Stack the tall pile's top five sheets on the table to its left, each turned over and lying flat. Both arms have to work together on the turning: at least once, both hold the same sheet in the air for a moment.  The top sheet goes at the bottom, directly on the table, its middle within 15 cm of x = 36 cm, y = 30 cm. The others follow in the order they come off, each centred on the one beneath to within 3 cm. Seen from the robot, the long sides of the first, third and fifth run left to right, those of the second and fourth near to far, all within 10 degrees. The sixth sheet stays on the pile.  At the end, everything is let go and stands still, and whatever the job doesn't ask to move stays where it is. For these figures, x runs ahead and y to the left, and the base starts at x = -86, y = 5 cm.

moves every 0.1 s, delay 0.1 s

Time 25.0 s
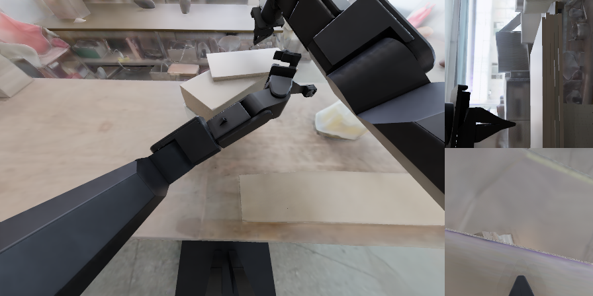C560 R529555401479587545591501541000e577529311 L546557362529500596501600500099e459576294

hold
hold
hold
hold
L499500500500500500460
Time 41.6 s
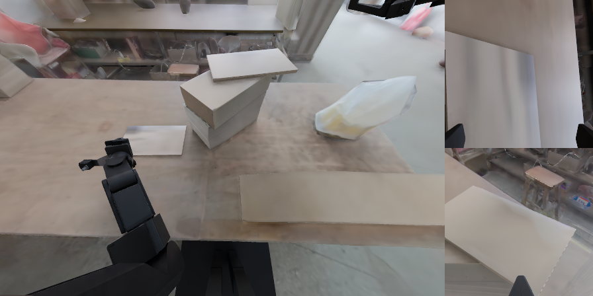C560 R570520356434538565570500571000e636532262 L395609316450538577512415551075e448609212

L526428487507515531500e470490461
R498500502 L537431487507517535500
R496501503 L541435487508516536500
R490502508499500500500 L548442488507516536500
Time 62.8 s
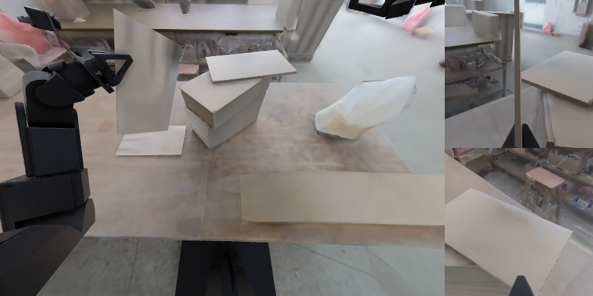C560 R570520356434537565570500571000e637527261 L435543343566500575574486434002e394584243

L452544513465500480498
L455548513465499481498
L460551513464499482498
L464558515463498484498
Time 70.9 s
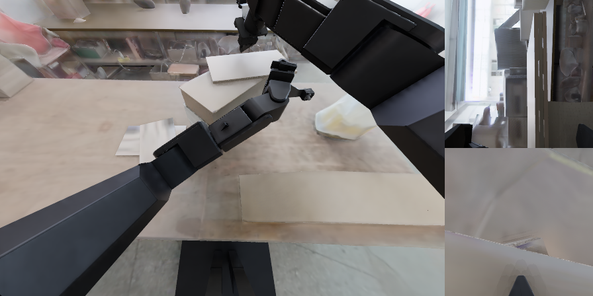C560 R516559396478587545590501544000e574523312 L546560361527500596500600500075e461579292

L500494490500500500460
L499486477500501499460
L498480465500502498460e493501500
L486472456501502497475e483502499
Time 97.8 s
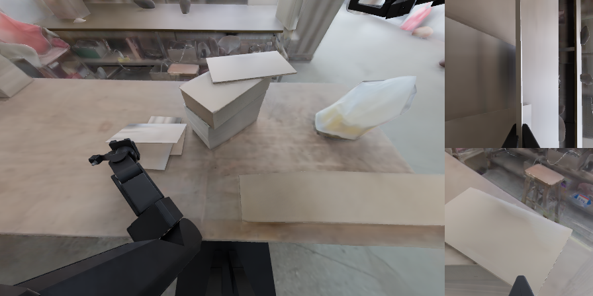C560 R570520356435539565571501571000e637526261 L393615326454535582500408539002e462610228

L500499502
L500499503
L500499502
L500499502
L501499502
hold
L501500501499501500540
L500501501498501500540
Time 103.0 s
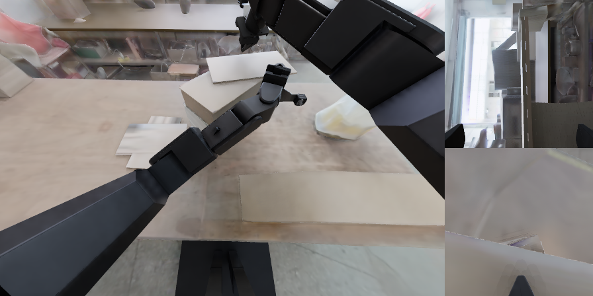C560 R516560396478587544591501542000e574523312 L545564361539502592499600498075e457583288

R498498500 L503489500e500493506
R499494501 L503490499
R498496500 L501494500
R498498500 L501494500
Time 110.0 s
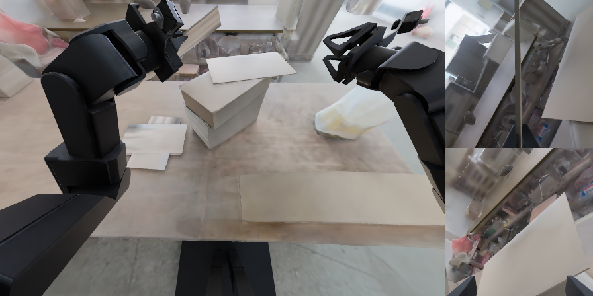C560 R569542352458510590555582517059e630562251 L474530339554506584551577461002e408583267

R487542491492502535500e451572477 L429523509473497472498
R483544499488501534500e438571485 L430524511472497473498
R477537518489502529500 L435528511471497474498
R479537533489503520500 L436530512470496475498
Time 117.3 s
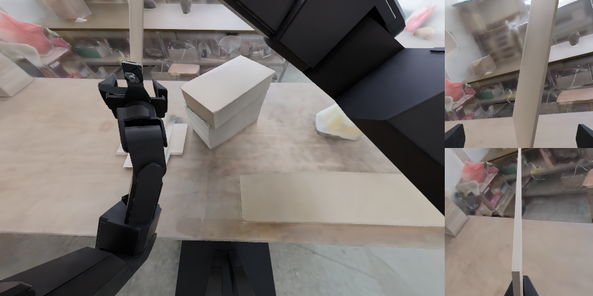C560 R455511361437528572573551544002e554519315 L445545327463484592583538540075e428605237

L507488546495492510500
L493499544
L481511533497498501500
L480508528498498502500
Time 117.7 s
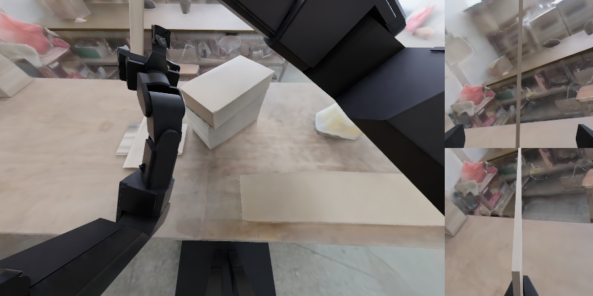C560 R455511361437529572574551545002e554519315 L448540342457484589575548545075e434602255

L487502520
L489502514
L494501508
Re501495500 L496501505
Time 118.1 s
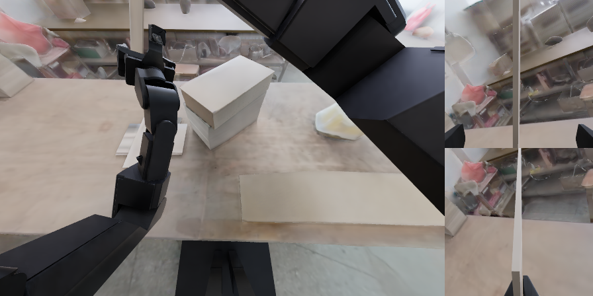C560 R455511361437529572574551545002e554518315 L444541348457484589575549545075e431601257

Re501495500 L497500504
R502499501 L497500504
R503500502 L497500504
R502500502 L497500504
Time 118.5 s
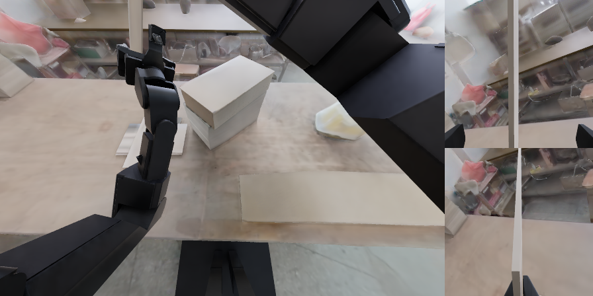C560 R455511361437529572574550545002e554518315 L443541348457484589574549545075e431600257

L497500503
L499500502
hold
hold
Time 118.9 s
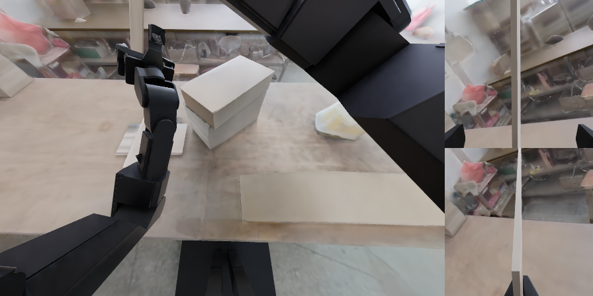C560 R455511361437528572574550545002e554518315 L443541349457485589574550545075e431600258

hold
hold
L499499499500500500460
L498498498499500500460
L498498498499500500460
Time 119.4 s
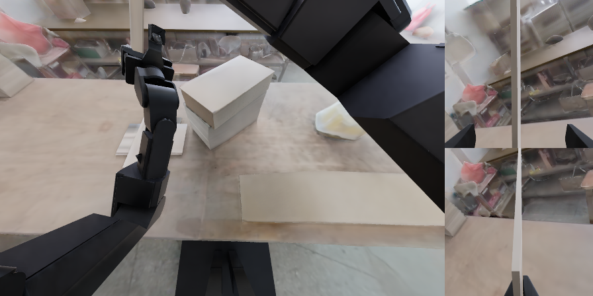C560 R455511361437528572574550545002e554518315 L443541349457485589574550545050e431600258

L498496498501500500460
L500496498501500500475
L500497498500500500494
L501497498
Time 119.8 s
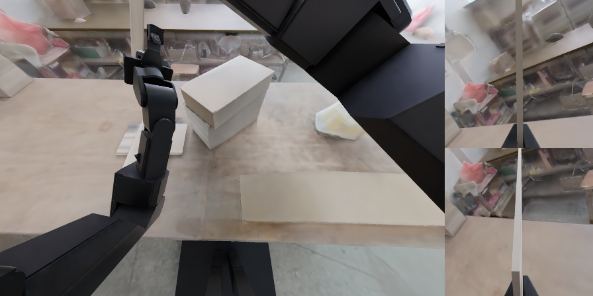C560 R455511361437528572574550545002e554518315 L442541349456486589574550545002e430600258

L501497498
L501497498
L500497498
L500497498
L501497499
L501498499
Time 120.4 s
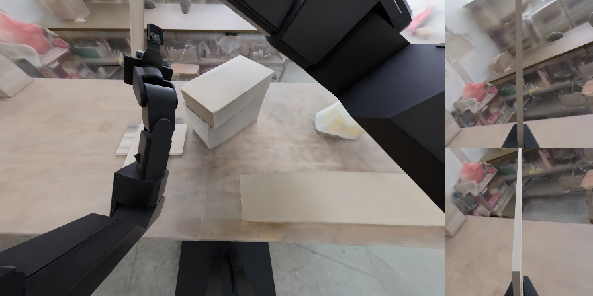C560 R455511361437528572574550545002e554518315 L442541349456486589574551545002e430600258

L500497499
L500497499
L500497499
L500498499
L500498499
L501498499
L501498499
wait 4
R500500500500500500540
R500500500500500500540
R500500500500500500540 L499502502
R500500500500500500528 L499507505
R500500500499500500515 L499507504
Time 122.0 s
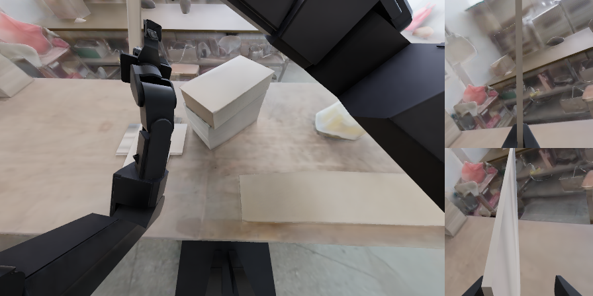C560 R455511361437528572574550545049e554517315 L442539348457484589574549545002e430600258

R500500500499500499506 L499506504
L499504503
L500503502
hold
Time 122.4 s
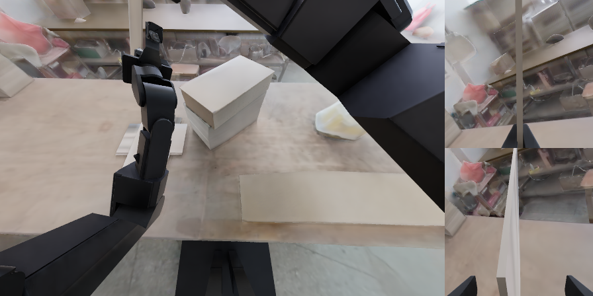C560 R455511362437529572574550544058e554517315 L442540349456485589574550545002e430600258

R504497495
R508496490
R519491477502499501500
R531485467503498501500
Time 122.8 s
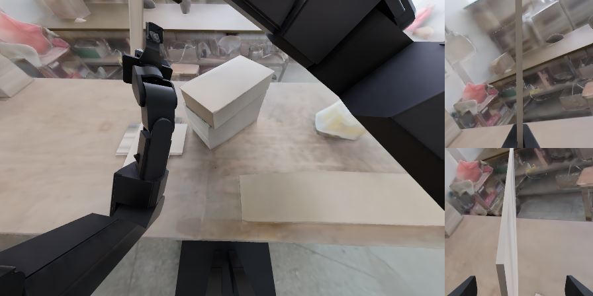C560 R457511360439530573576550542058e556517314 L442541349456485589574550545002e430600258

R547487474508497502500
R557492485513497502500
R567502498515499502500 L494501499501501498498
R567514503514499502500 L488502498502502496498
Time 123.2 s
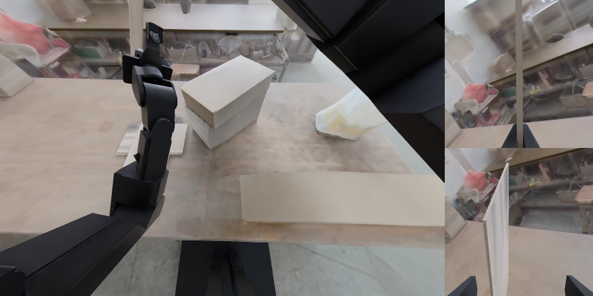C560 R476506353437519575573545551058e574519312 L442541349457485589575550544002e430600257

R560519504511499501500e561537474 L476507494505503490498
R553517503510500500500e552533472 L469512490507504484498
R535512500506499502500 L469519485507505478498
R525505500505500501500 L474516482509506473498
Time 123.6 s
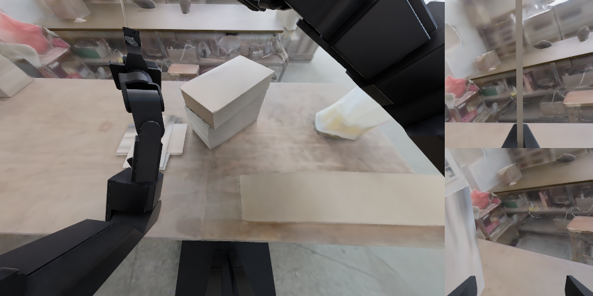C560 R498510356435505576572536559058e597529303 L434544348461486591586529542002e429602252

R510501498 L478516478509505470498
R505503497 L483518478509506468498
R501502496 L487519478507505468498
R501503497 L486520478505503468498
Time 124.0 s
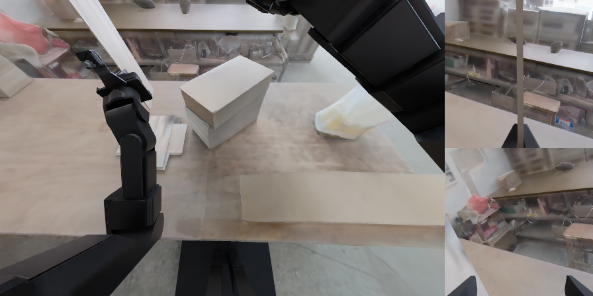C560 R502510357436502576572534560058e602531301 L426553342465492593593483533002e433606241

R501502497 L490520478505503467498
R502502497 L490523478503502467498
R502502498 L490526478501500467498
R502500499 L490526478500498467498
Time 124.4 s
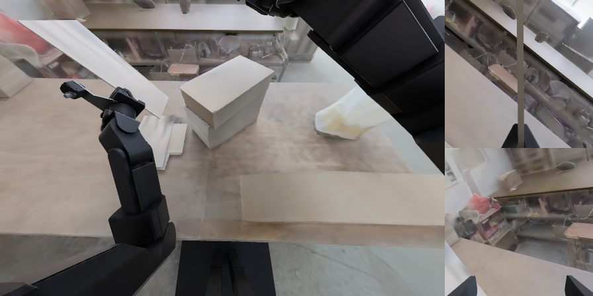C560 R502511356435502576572535560058e602532300 L423563336470504595574438526002e443609232

L493530479499497467498
L493534479498496468498e523501484
L494543481496494467498e521500483
L492549481494492470498
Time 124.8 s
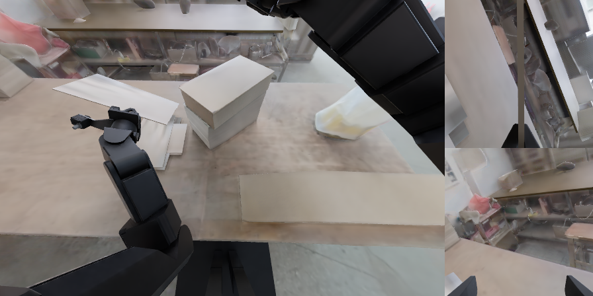C560 R502511356435502576572535560058e602532300 L421578330474522594534411530002e456610228

L496558486496493476498
L498569491495494482498e520498473
L498573493493496489498e501499470
L497562496494499497498
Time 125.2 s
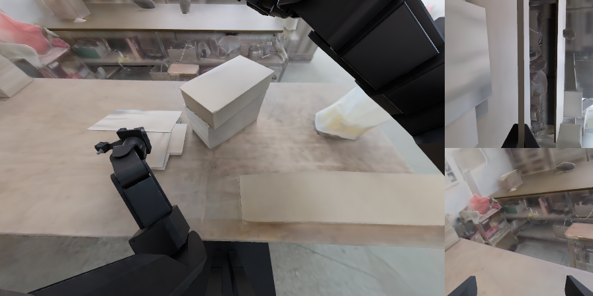C560 R502511356435502576572535560058e602532300 L420599327474532591502406534002e464610222

L497541498497500500498
L497529497e484500486
L499515496e484500488
L499507496497502502498
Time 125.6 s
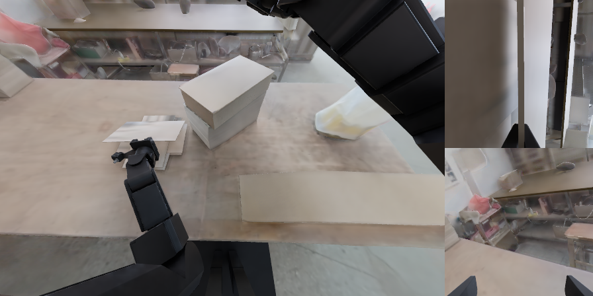C560 R502511356435502576572535560058e602532300 L419613327473535590499407536002e463610216

hold
hold
hold
hold
hold
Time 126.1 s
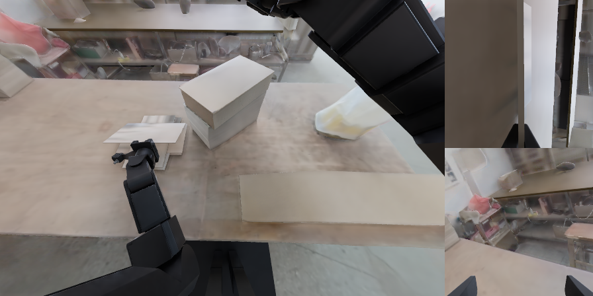C560 R502511356435502576572535560058e602532300 L419615326474536589500407538002e460610214

hold
hold
L499500499499500501540
L499500499498500501540
L499500500496500501540e482500500
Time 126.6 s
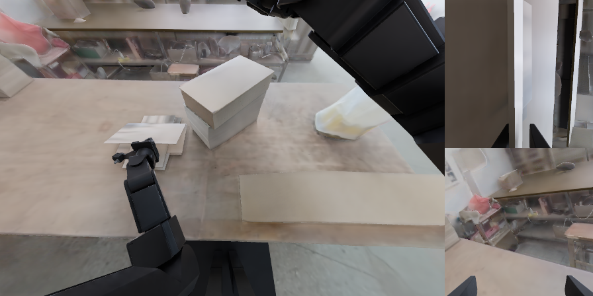C560 R502511356435502576572535560058e602532300 L419615326474537589500408538022e459610214

L499498502495500500540e477500502
L499496501493502501531
L500496499492500501515
L501493492495500501500
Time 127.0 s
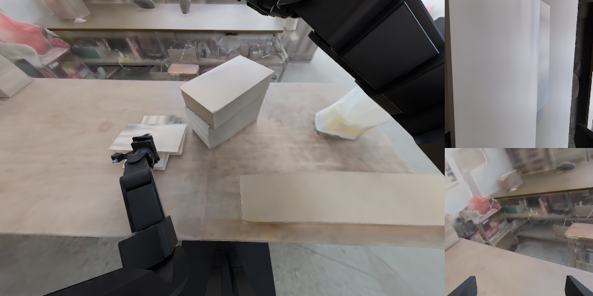C560 R502511356435502576572535560058e602532300 L419618324474549583500414551075e452610214

L501488486499501501500e489498489
L498490475e490496475
L497497467
L499491478502499499500
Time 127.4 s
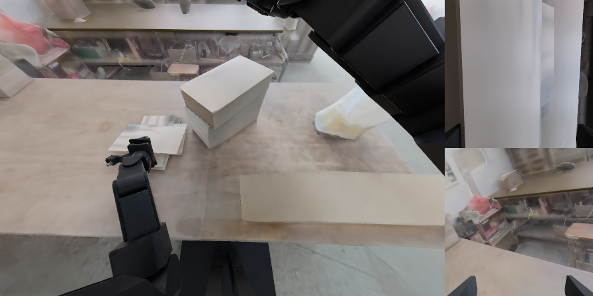C560 R502511356435502576572535560058e602532300 L419616316475550583502415552075e450609209

L499481492505499499500
L500460499510499499500e498499498
L501447498514499498500e499499499
L497437496516499501500
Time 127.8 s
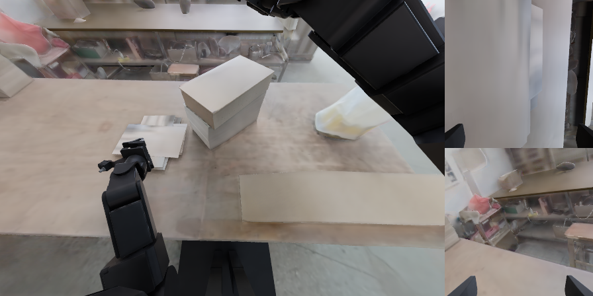C560 R502511356435502576572535560058e602532300 L420607314475543587500411545075e450609205

L495438495516499501500
L498452497512499500500
L498466498508499500500
L499481501505499499500
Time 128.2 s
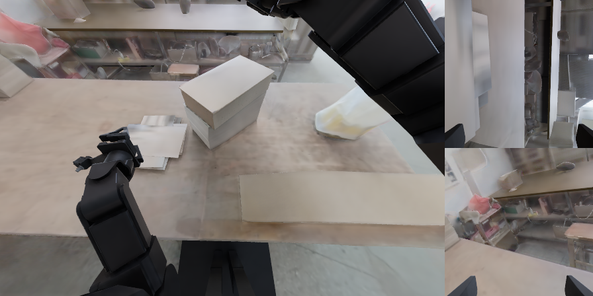C560 R502511356435502576572535560058e602532300 L419588312475528593501404529075e450609205

L498491501
L499496502e497500502
L499496502e496500502
L499496501
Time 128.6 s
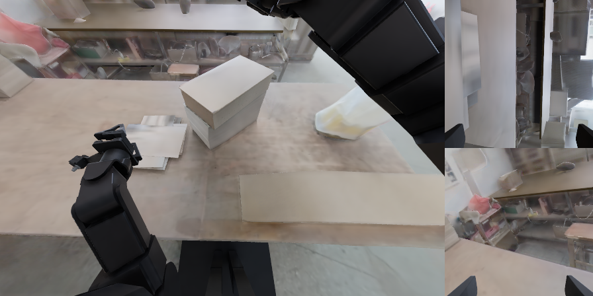C560 R502511356435502576572535560058e602532300 L419585312474526593500404527075e450609205

L499496501
L500497501
L500498501
hold
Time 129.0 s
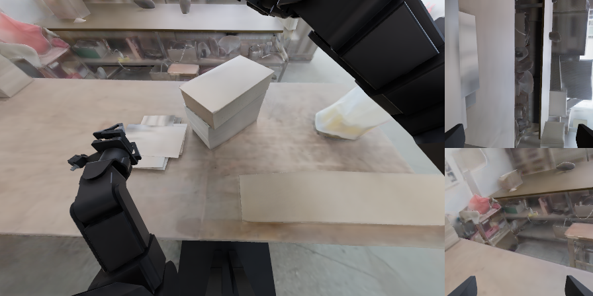C560 R502511356435502576572535560058e602532300 L419585312474526593500404526075e449609206

hold
hold
hold
hold
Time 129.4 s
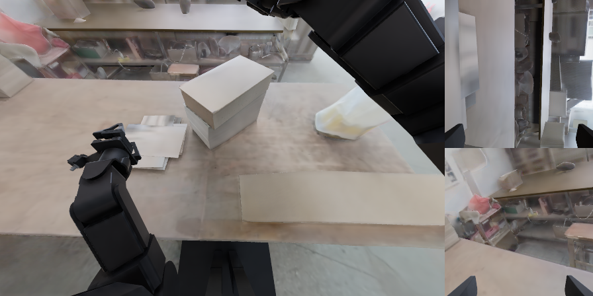C560 R502511356435502576572535560058e602532300 L418584312474526593500404526075e449609206

hold
hold
hold
hold
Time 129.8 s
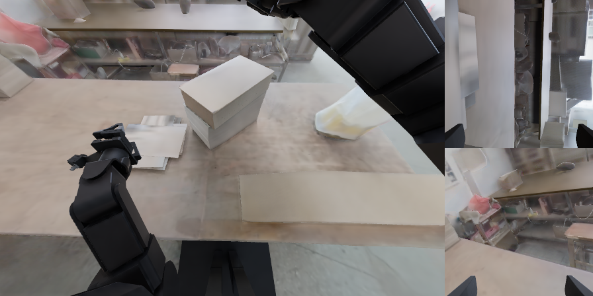C560 R502511356435502576572535560058e602532300 L418584312474526593500404526075e449609206

hold
hold
hold
hold
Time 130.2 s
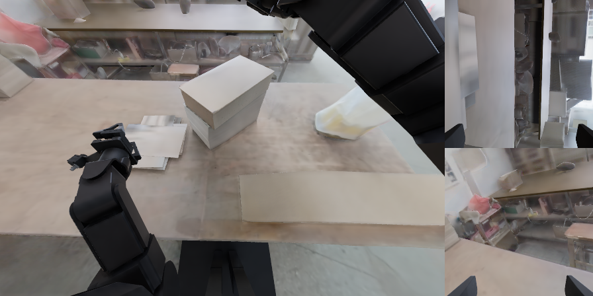C560 R502511356435502576572535560058e602532300 L418584312474526593500404526075e449609206

hold
hold
hold
hold
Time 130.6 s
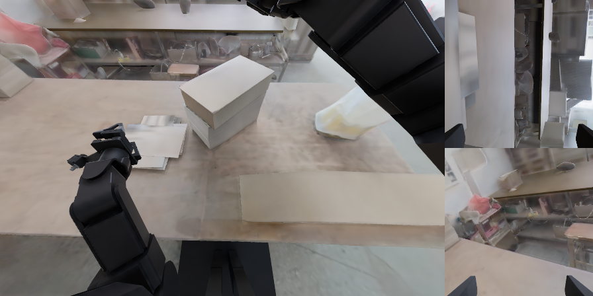C560 R502511356435502576572535560058e602532300 L418584312474526593500404526075e449609206

done
